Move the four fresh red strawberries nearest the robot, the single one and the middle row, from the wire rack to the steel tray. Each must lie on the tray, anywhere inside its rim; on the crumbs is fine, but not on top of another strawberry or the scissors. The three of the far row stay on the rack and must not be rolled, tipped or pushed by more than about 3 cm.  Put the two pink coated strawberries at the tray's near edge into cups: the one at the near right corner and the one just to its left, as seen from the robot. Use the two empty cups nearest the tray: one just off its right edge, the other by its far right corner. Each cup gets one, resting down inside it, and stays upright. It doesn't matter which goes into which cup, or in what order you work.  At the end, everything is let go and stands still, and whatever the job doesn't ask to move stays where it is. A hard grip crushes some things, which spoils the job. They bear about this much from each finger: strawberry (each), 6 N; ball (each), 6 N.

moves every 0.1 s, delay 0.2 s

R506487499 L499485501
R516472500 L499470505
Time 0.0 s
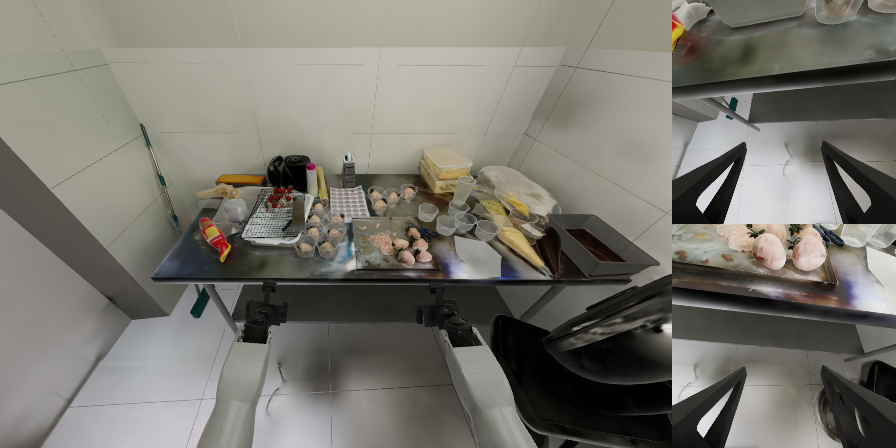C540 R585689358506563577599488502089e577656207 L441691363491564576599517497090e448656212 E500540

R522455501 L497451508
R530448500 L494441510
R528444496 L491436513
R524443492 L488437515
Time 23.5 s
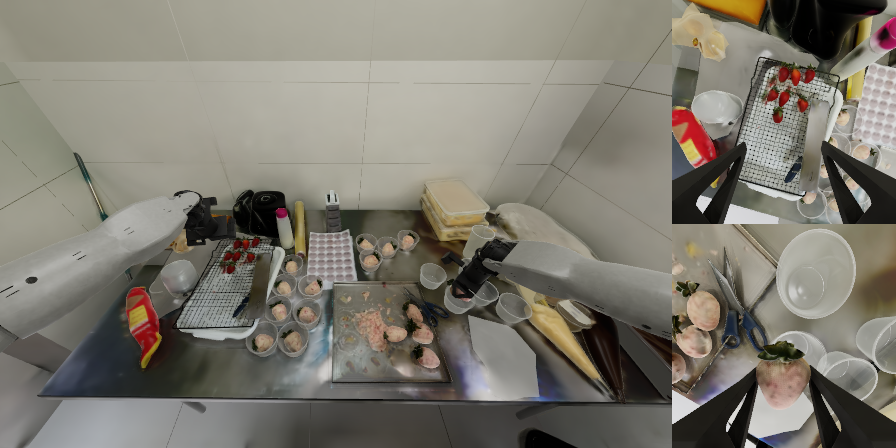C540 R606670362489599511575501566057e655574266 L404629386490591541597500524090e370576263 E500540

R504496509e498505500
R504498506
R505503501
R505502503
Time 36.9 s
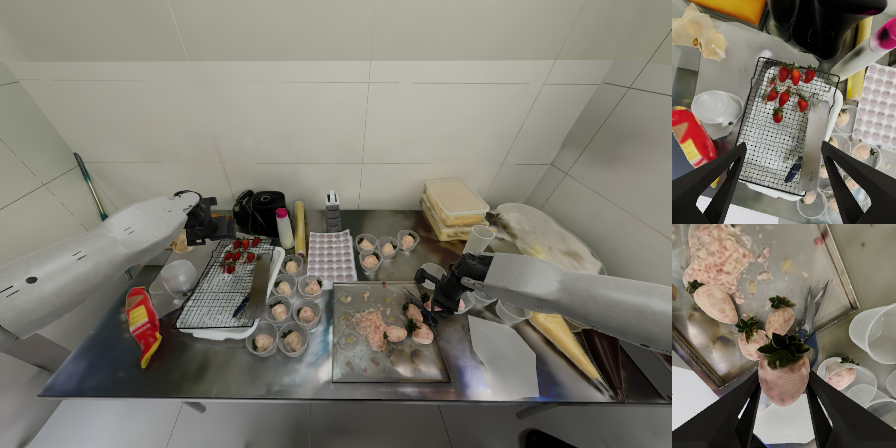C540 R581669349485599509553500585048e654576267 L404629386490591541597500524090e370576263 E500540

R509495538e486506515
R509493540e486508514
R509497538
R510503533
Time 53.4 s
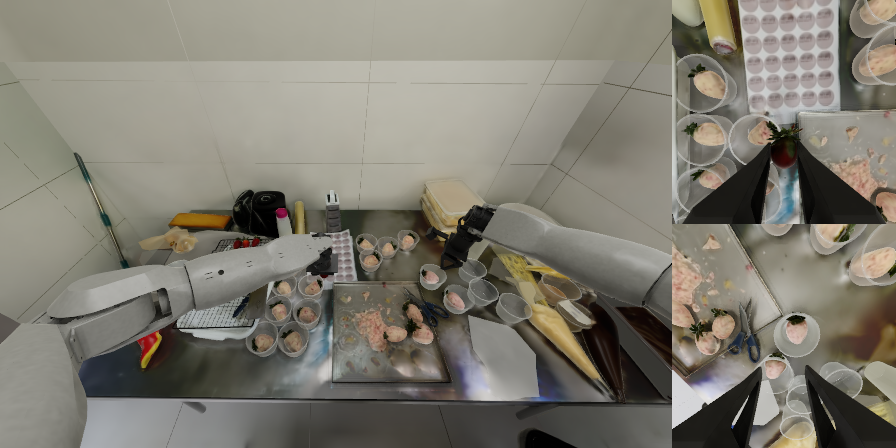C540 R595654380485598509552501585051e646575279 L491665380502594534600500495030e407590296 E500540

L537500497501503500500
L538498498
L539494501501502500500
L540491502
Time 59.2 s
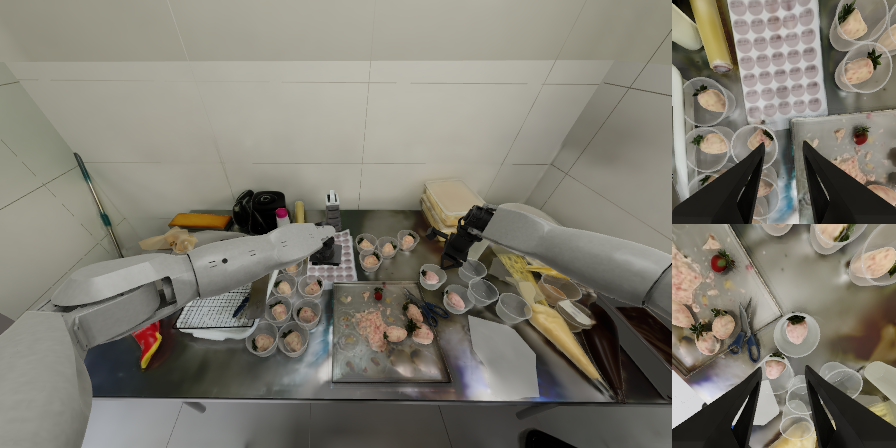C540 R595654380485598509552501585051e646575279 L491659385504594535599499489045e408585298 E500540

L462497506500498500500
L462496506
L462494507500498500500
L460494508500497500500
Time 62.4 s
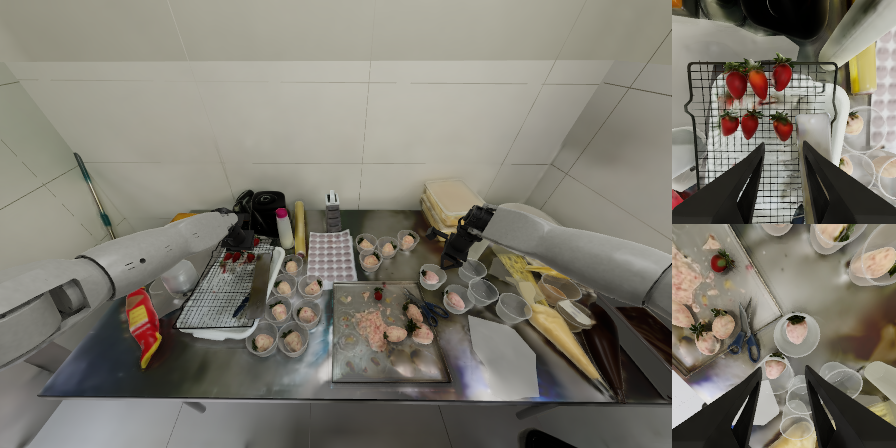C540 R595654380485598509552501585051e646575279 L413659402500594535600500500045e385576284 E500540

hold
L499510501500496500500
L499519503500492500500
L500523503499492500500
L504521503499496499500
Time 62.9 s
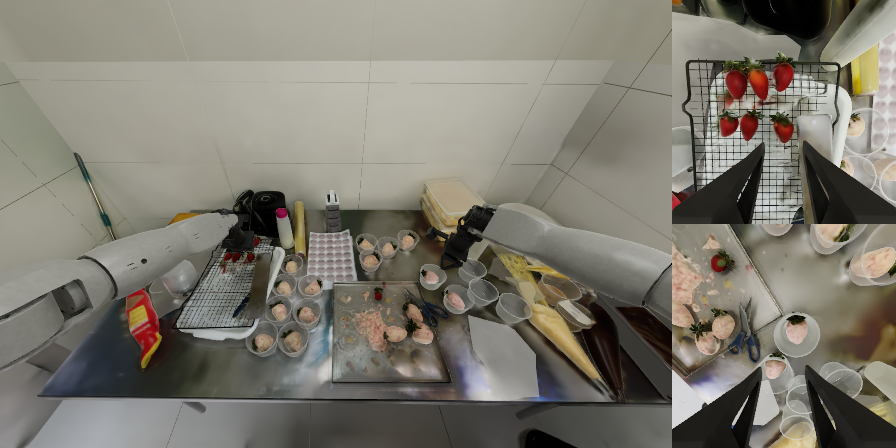C540 R595654380485598509552501585051e646575279 L413661403499594535600500504045e386577284 E500540

L502515504500497500500
L500508503
L500505503
L499505503
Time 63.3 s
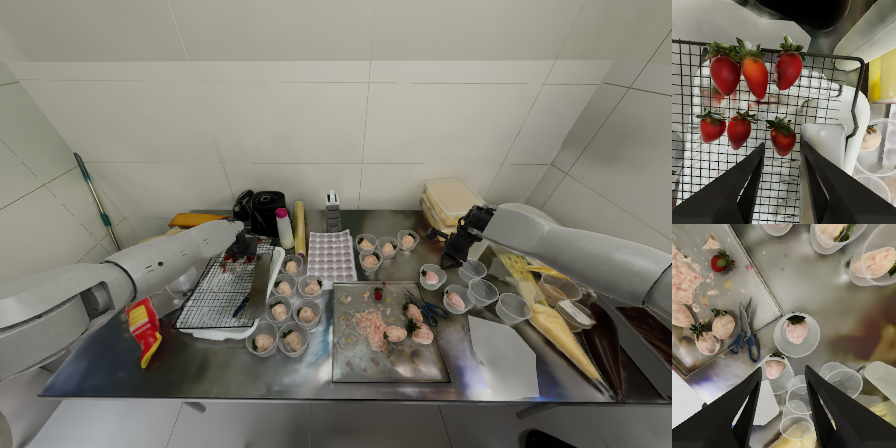C540 R595654380485598509552501585051e646575279 L413669404497594534600500510045e390582286 E500540

L499506503
L500507502
L501507503
L500506503
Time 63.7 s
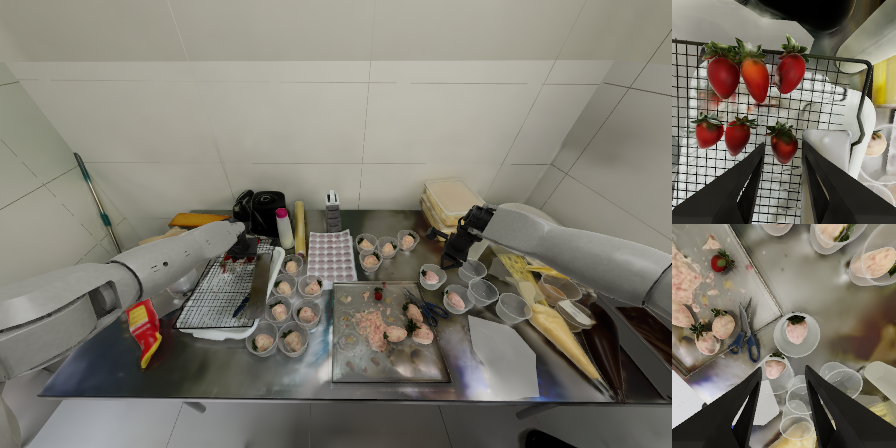C540 R595654380485598509552501585051e646575279 L413671405497594534599500511045e392583287 E500540

L500503502
hold
hold
hold
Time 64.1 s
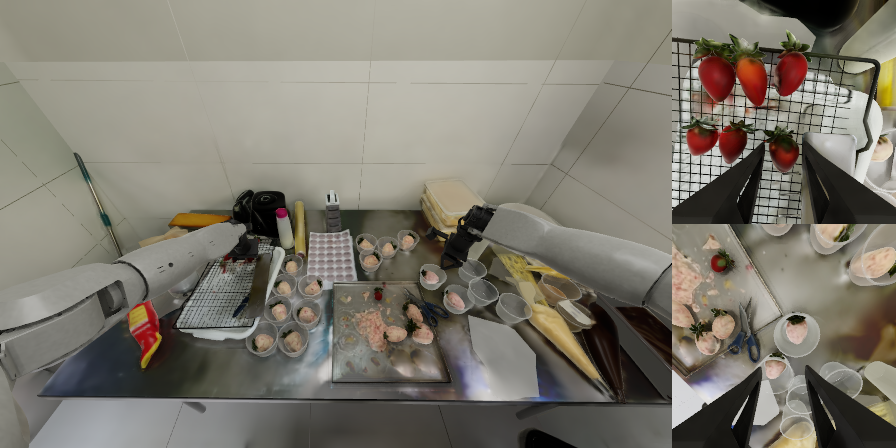C540 R595654380485598509552501585051e646575279 L413673406496594534599500511045e393584288 E500540

L501500500500500500492
L501500500500500500492
L500500500500500500495
hold
hold
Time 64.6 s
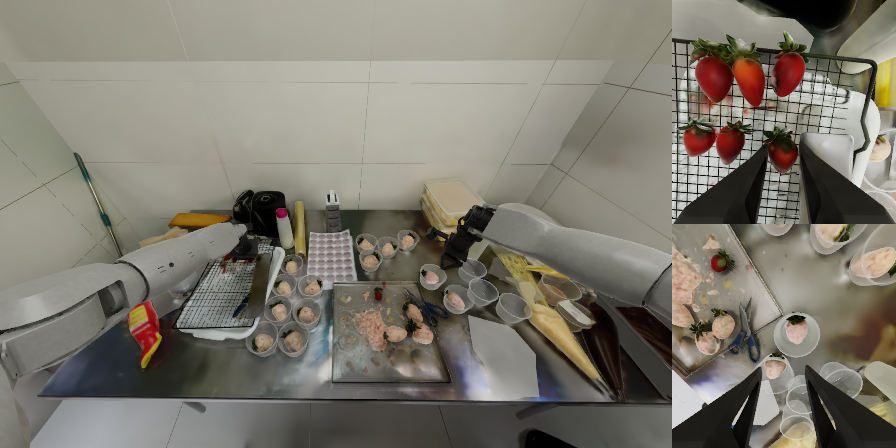C540 R595654380485598509552501585051e646575279 L413673406497594534599499511037e393584288 E500540

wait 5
L499499499500500500495
L500499499500500500495
hold
hold
hold
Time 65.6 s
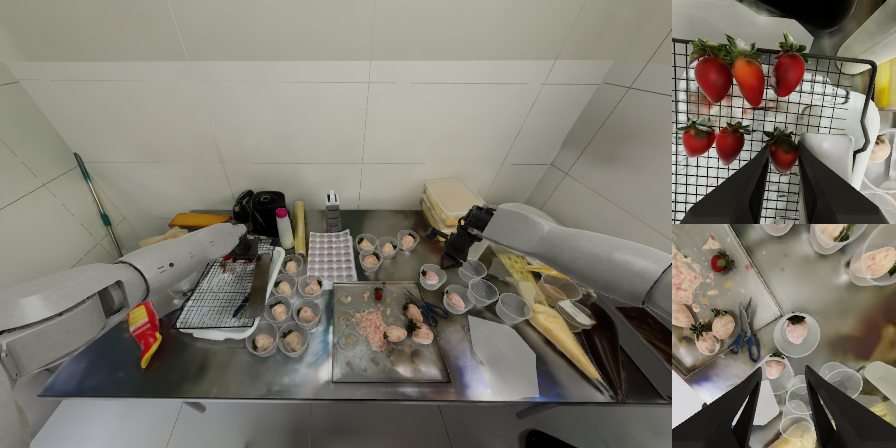C540 R595654380485598509552501585051e646575279 L413673406497594535599499511032e393584288 E500540

hold
L500490500
L500482500
L500475502
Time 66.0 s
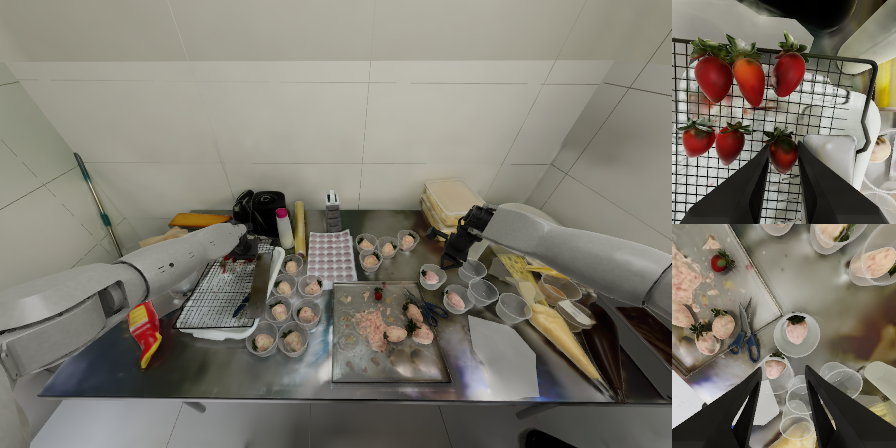C540 R595654380485598509552501585051e646575279 L413673406497594534599499511032e393584288 E500540

L498472502
L498478504
L501484506
L502492504
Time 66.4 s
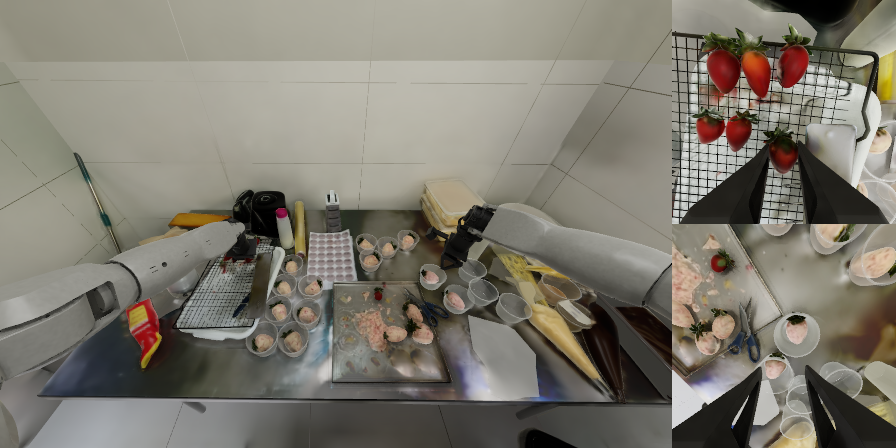C540 R595654380485598509552501585051e646575279 L412670404495594533599501511032e391582287 E500540

L501494503
L501495502
L502494502
L502496502
L502497502
L501498501
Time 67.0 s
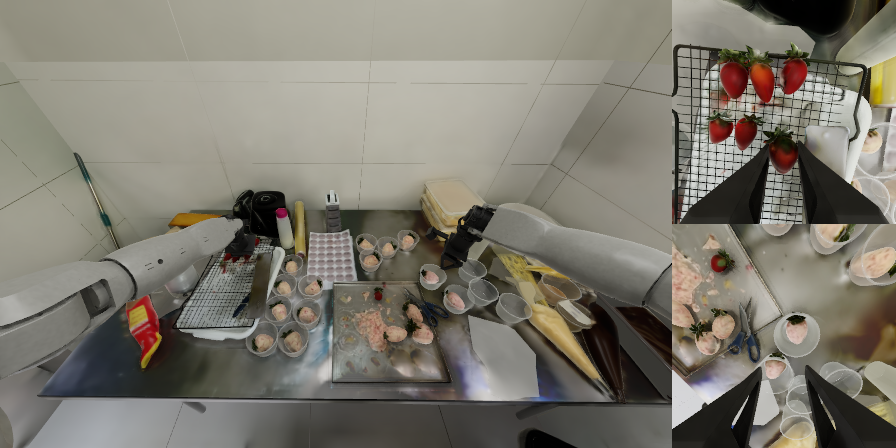C540 R595654380485598509552501585051e646575279 L412667405496594534599500511032e390581287 E500540

L500498500
L500498500
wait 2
L513499497500501500500
L526499493
L536499491500503499500
L539499492500504499500
L536500491
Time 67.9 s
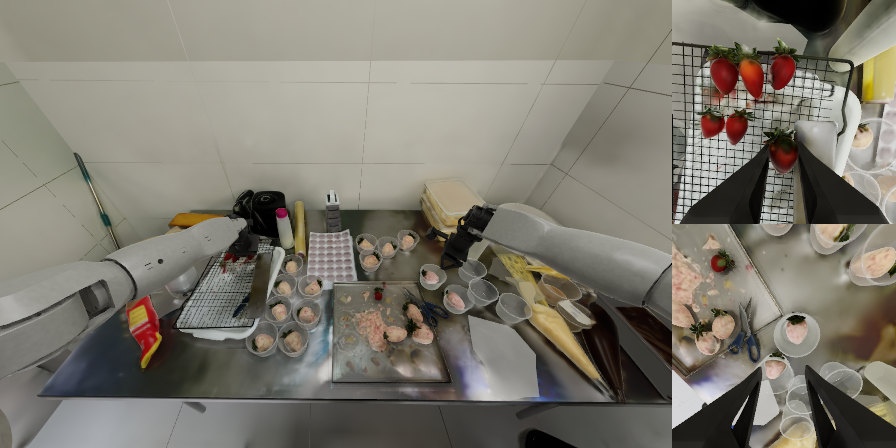C540 R595654380485598509552501585051e646575279 L415666403495594533599501511032e390581287 E500540

L537501490500502500500
L539501490500503500500
L538501491500503500500
L538500491
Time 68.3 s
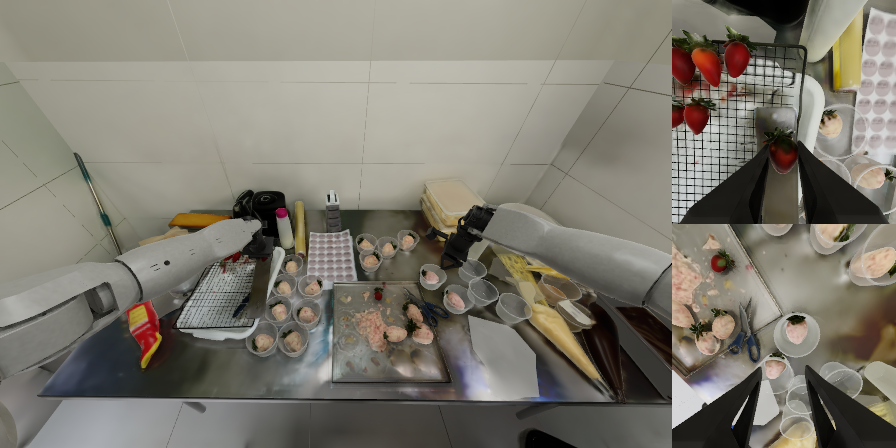C540 R595654380485598509552501585051e646575279 L432666400497594534600500506032e391582287 E500540

L538500491500503499500
L538500491500503499500
L537500491500503500500
L538500490
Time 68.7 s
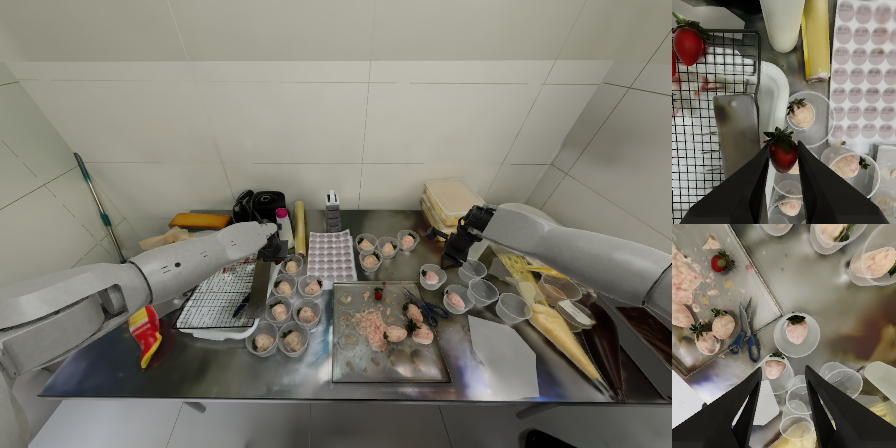C540 R595654380485598509552501585051e646575279 L446666396499594534600500503032e393583289 E500540

L539500490500503500500
L539501490500503500500
L538500491500503500500
L538501490
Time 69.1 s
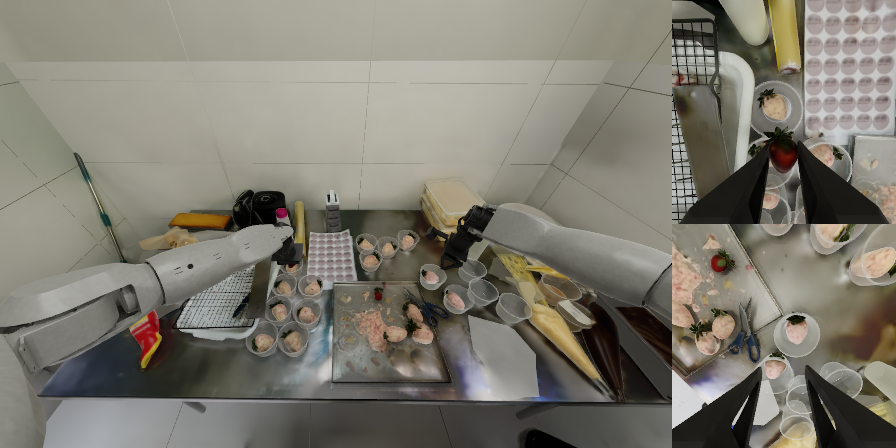C540 R595654380485598509552501585051e646575279 L459666392500594534600500500032e397585291 E500540

L538501490500502499500
L539501489500503499500
L538500489500503500500
L538500490500503500500
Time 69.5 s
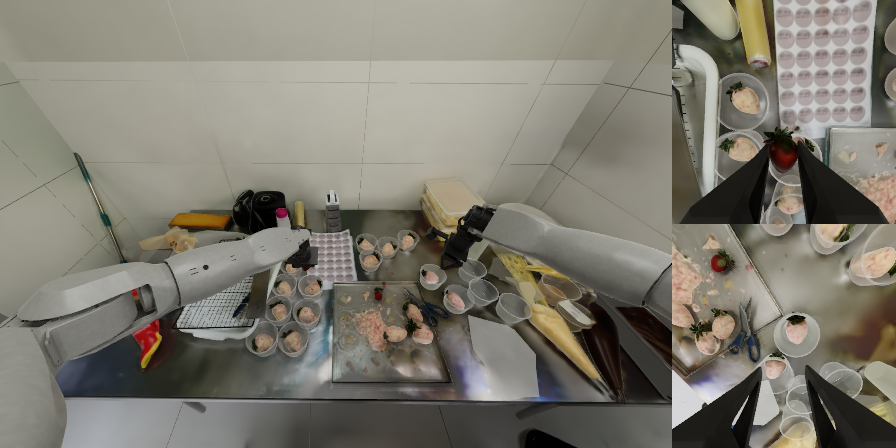C540 R595654380485598509552501585051e646575279 L473666389501594534600500497032e402587294 E500540

L539500490
L538501490500503500500
L538501489500503500500
L538500490
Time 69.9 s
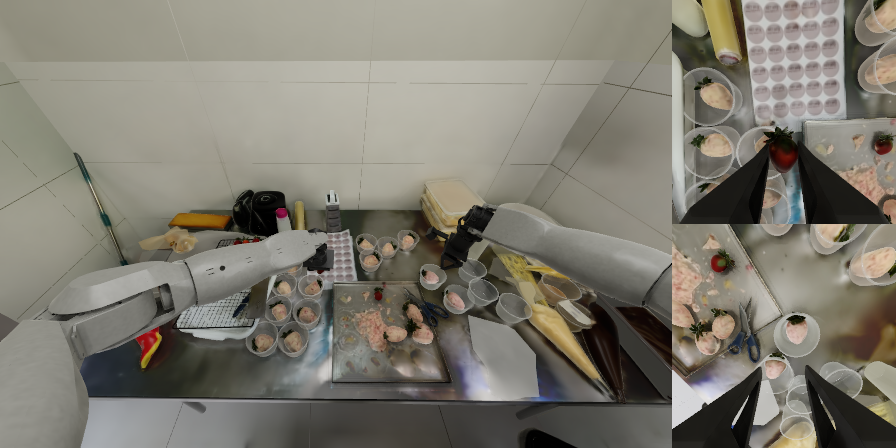C540 R595654380485598509552501585051e646575279 L487666385502594534600500493032e408589297 E500540

L539500489500502500500
L540501489500503500500
L539501489500503500500
L538502489500504500500
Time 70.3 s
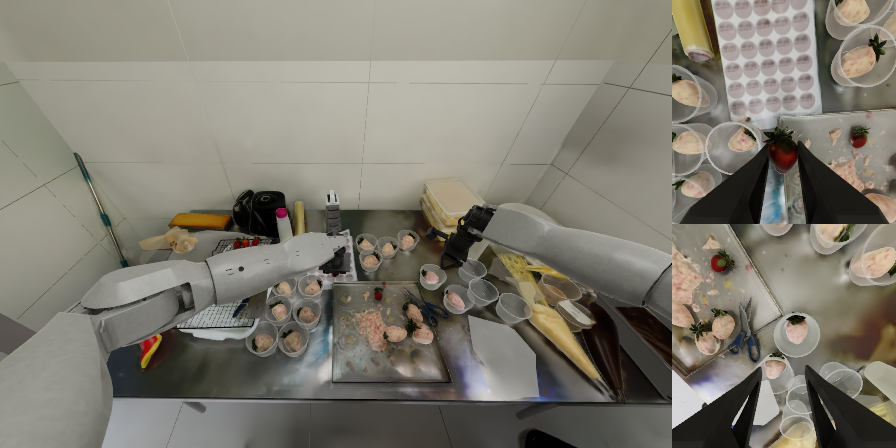C540 R595654380485598509552501585051e646575279 L501666382503594534600500491032e415591300 E500540

L537504489500504500500
L535510490500503500500
L533515492
L526523494
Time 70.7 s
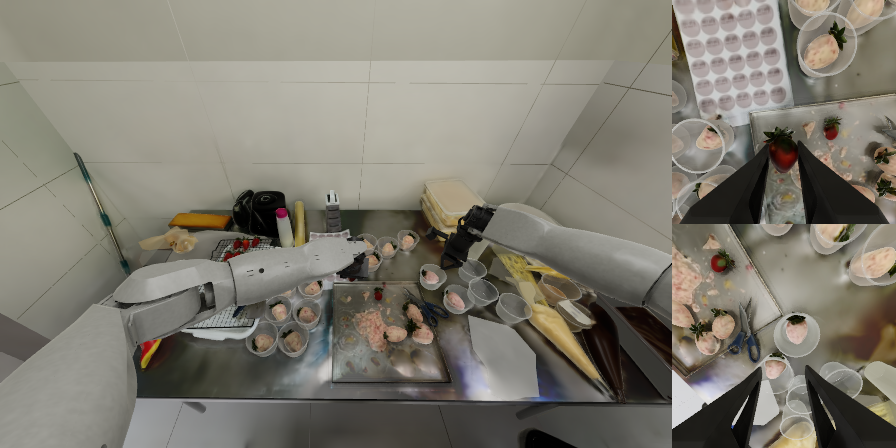C540 R595654380485598509552501585051e646575279 L516667377506594534599499485032e423593303 E500540

L520529494
L512521495e513517495
L505521496e509517493
L502522498
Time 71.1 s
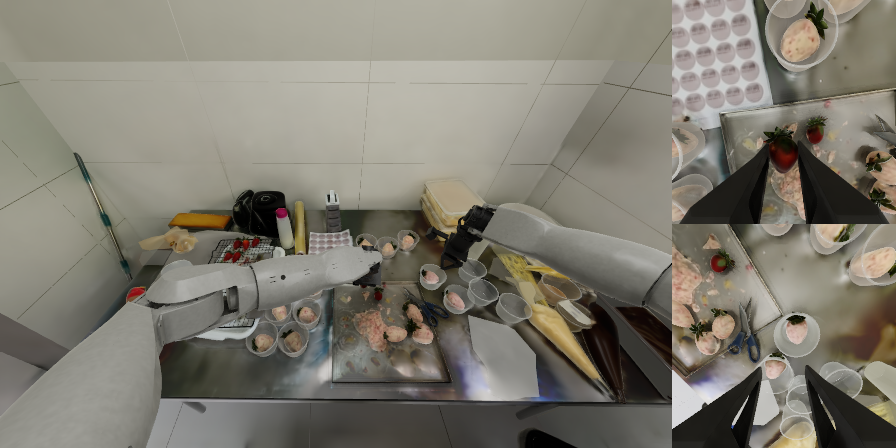C540 R595654380485598509552501585051e646575279 L526675375506594534599500484032e432597304 E500540

L500523499
L500516499
L503511499
L502509500
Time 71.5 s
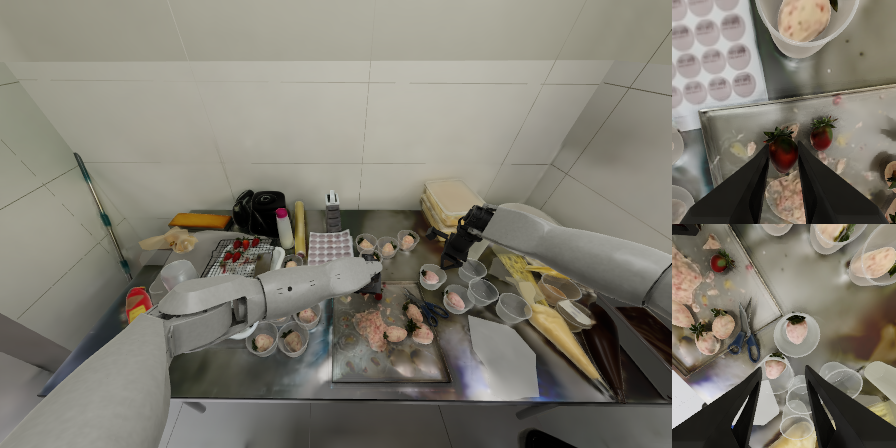C540 R595654380485598509552501585051e646575279 L526684374505594533599500485032e435602301 E500540

L501509500
L499508500
L500509500
L500509499
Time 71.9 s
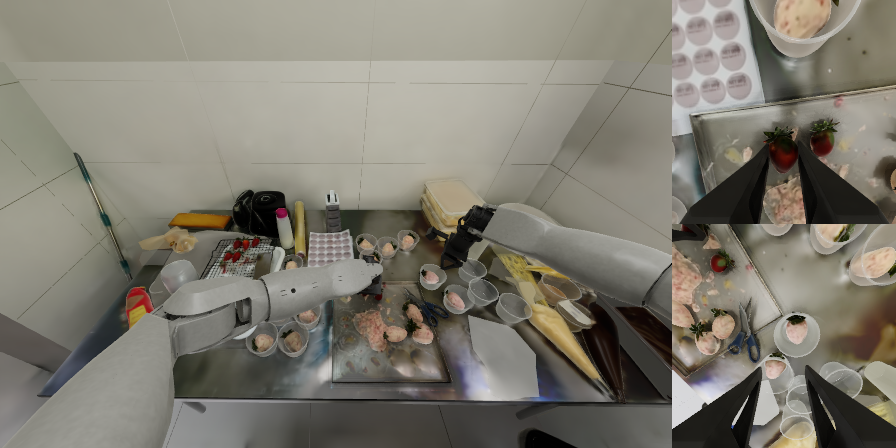C540 R595654380485598509552501585051e646575279 L527686375506594534599500485032e436603301 E500540

L500508499e503507495
L501504499e502506496
L500505498
hold
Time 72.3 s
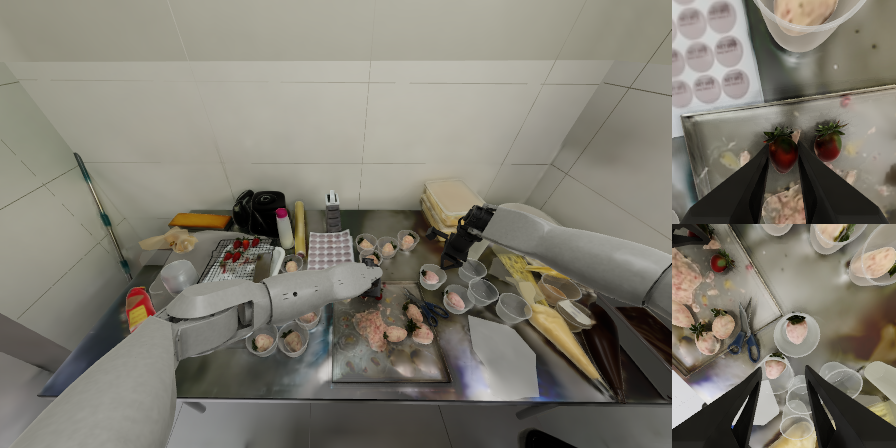C540 R595654380485598509552501585051e646575279 L526689374505594534599500485032e437605300 E500540

hold
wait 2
L500499500500501500505
L499499500500501500505
hold
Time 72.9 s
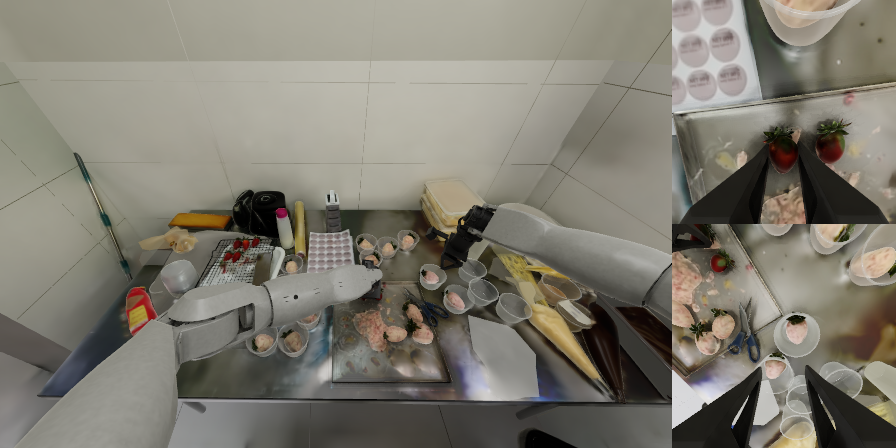C540 R595654380485598509552501585051e646575279 L527691374505594534599500485033e437606300 E500540

hold
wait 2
L493485502
L485472504
L474458507
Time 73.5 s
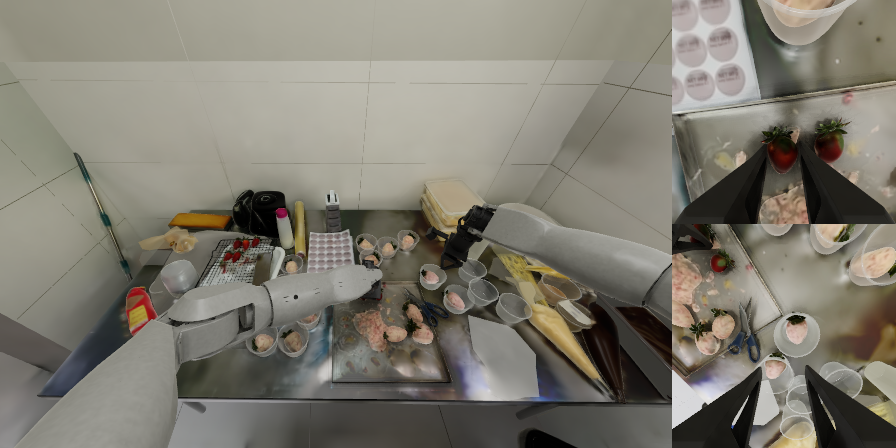C540 R595654380485598509552501585051e646575279 L527691373506594533599500484036e436605300 E500540

L467447513
L466454512
L469465510
L469474507
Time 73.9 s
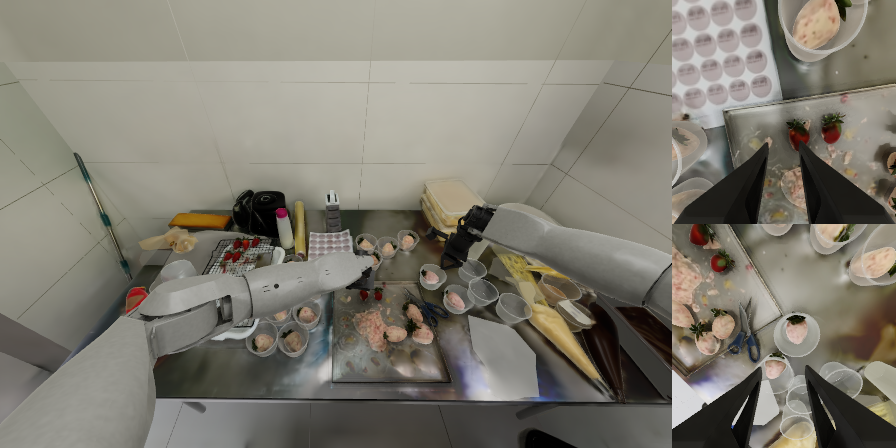C540 R595654380485598509552501585051e646575279 L519676375506594533599499484036e427600300 E500540

L469478505
L466483505
L462485507e473479496
L460490507e473479495
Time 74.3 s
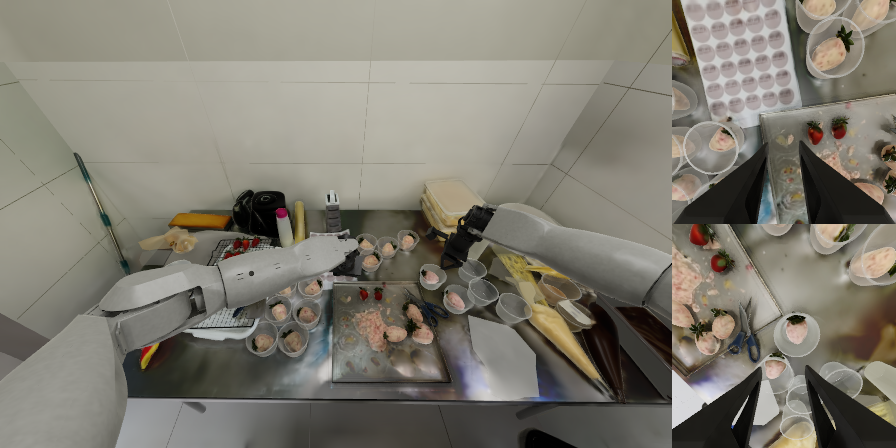C540 R595654380485598509552501585051e646575279 L509665379507594534599499484036e418594300 E500540

L461487511
L461490510501500500500
L461494507
L460496507
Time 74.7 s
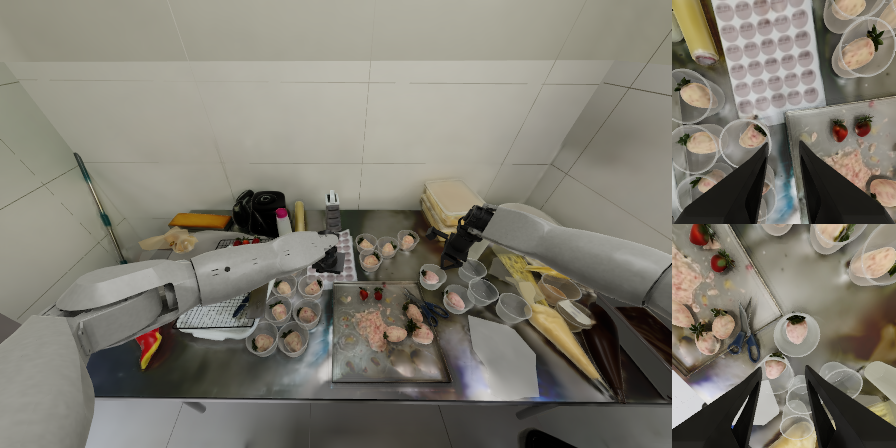C540 R595654380485598509552501585051e646575279 L493663381506594533599500484036e408588297 E500540

L460495507500500501500
L461495507
L461495508
L461495508
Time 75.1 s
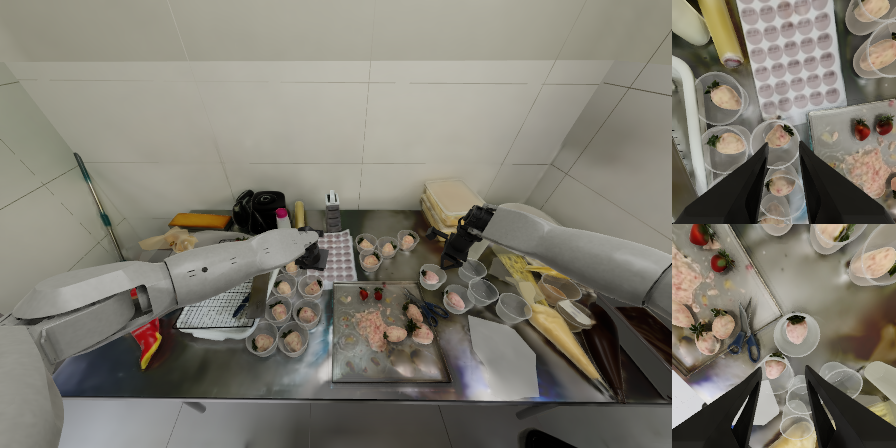C540 R595654380485598509552501585051e646575279 L480662384507594533598499482036e400585293 E500540

L459495508500500500500
L459495508
L458495508
L458496508
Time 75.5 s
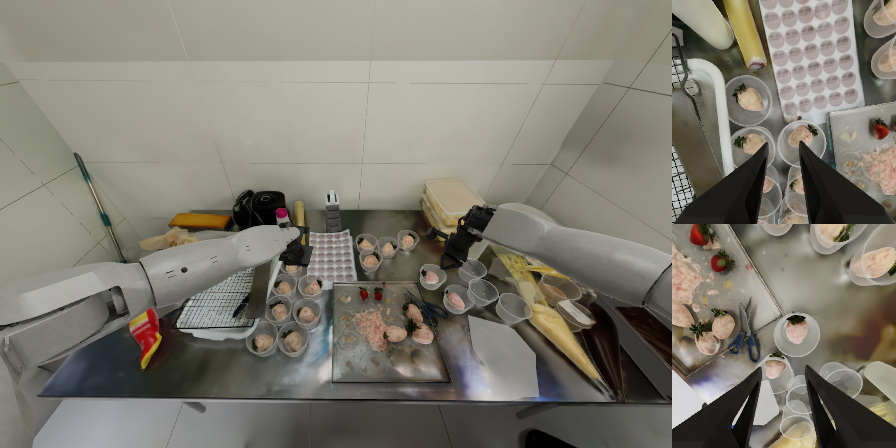C540 R595654380485598509552501585051e646575279 L467660387508594533598498481036e394582289 E500540

L460496507
L459496507500500501500
L460496507
L459496507
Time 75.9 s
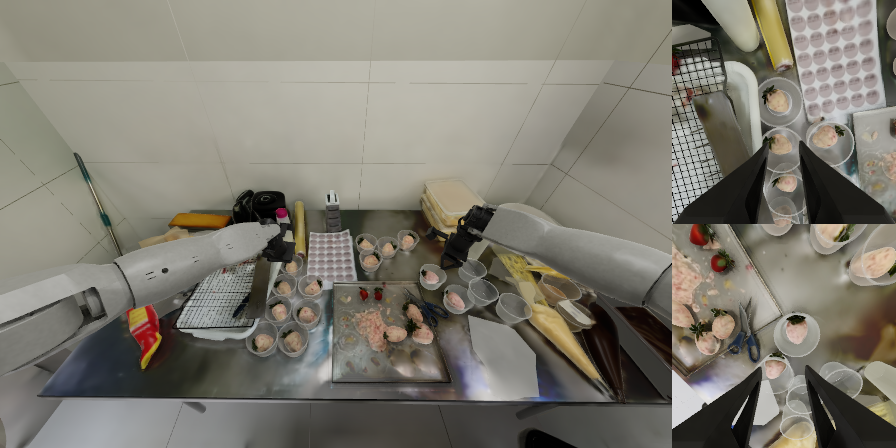C540 R595654380485598509552501585051e646575279 L452659390508594533598499481036e388579286 E500540

L460495507
L460495507
L460495507500500501500
L460495507
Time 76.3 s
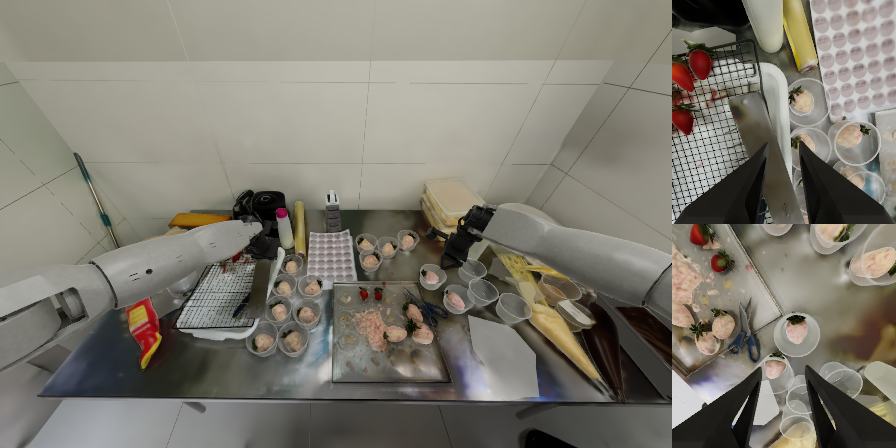C540 R595654380485598509552501585051e646575279 L438658392508594533598499480036e384577283 E500540

L460495507
L459495507
L460495507501500500500
L460495507
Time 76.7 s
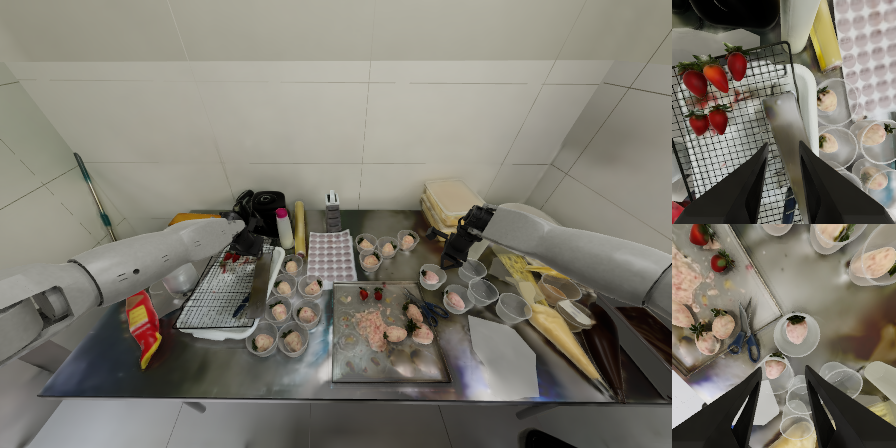C540 R595654380485598509552501585051e646575279 L424657395508594533598499479036e382575281 E500540

L460495507
L474495506
L479497506
L480499506
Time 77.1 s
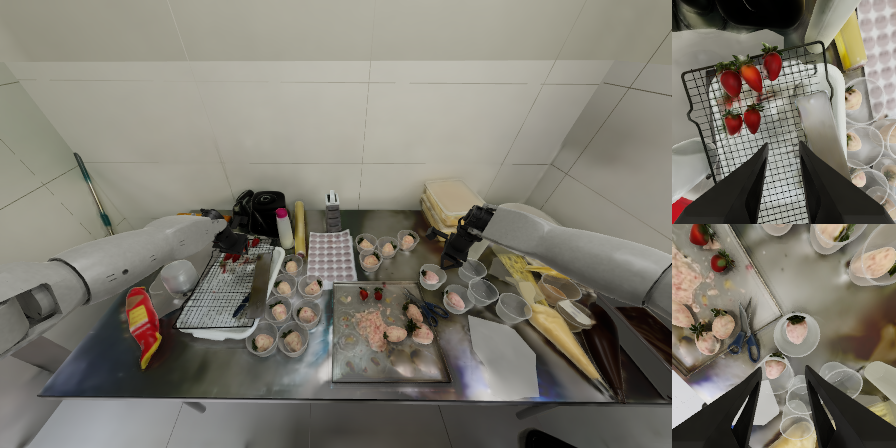C540 R595654380485598509552501585051e646575279 L409657398508594533598499479036e380573279 E500540

L480501505
L484499504e502504500
L492502505e504506502
L497506505
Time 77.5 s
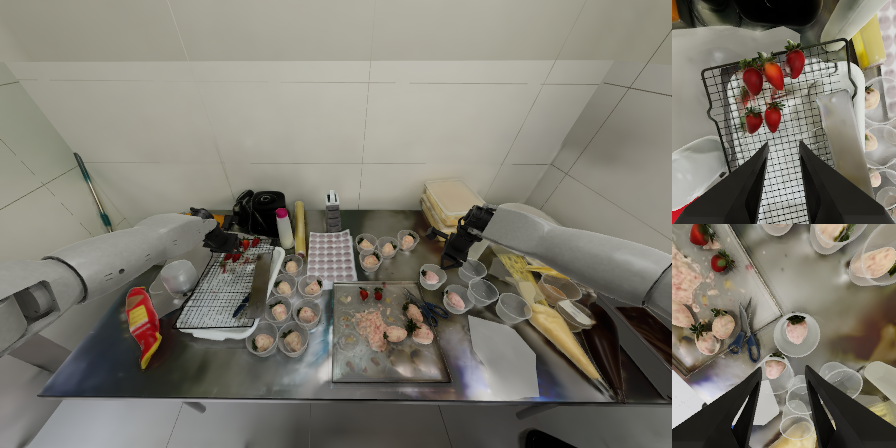C540 R595654380485598509552501585051e646575279 L401657399507594533598500480036e380572280 E500540

L498511503
L497511501
L497507503
L497505504
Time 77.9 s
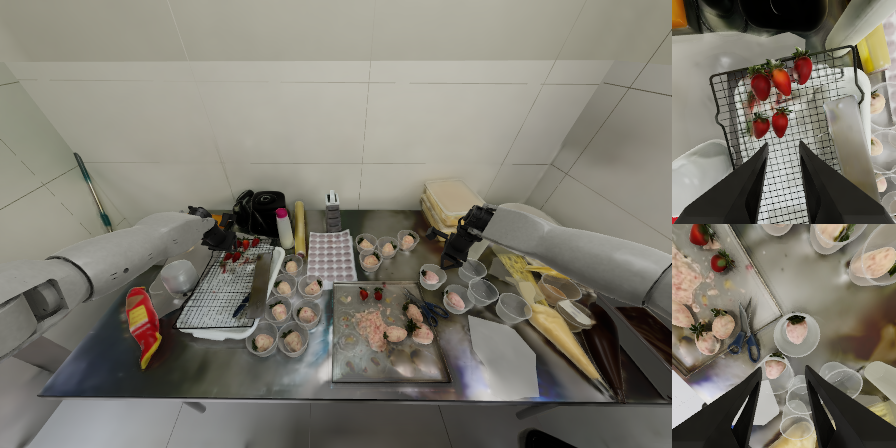C540 R595654380485598509552501585051e646575279 L399658401508594534598499480036e381573281 E500540

L497506504
L499506502
L500503501
hold
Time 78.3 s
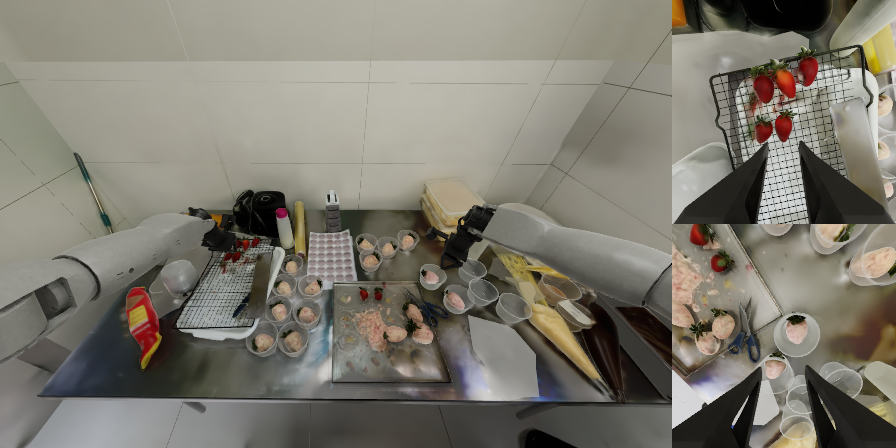C540 R595654380485598509552501585051e646575279 L398660403507594534598499480036e383574282 E500540

hold
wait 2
L501508502
L503517505
L504522505
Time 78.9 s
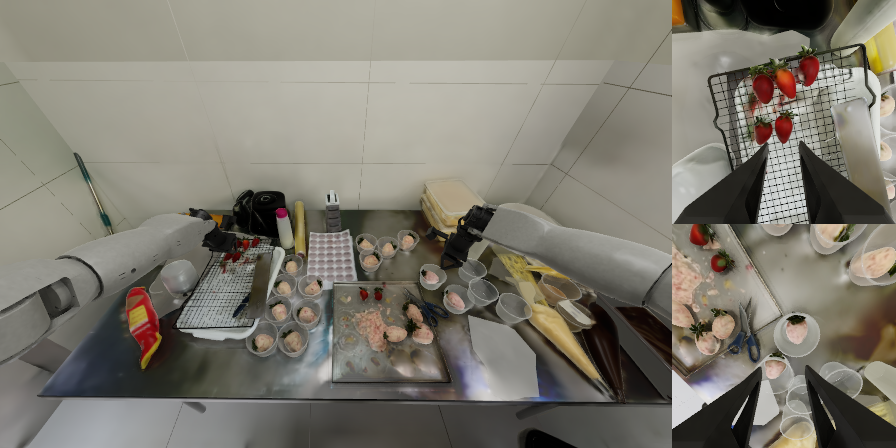C540 R595654380485598509552501585051e646575279 L398661403508594534598499480036e384575283 E500540

L506521503
L505516503e511514505
L501509503e508511502
L501510500
